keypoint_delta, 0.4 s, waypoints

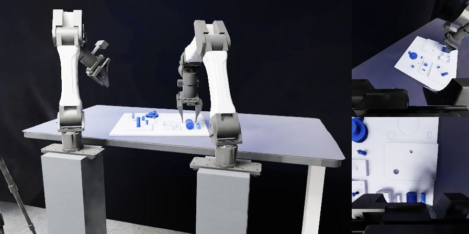R 56 301 1272, -2 97 26, 100 1 3, 50. L -317 172 1401, 67 65 36, 49 -2 -87, 73. Camera 343, 0 22 98, 100 0 0

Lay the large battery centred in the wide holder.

R500503500495501496504501498 L500500500502500496498500504
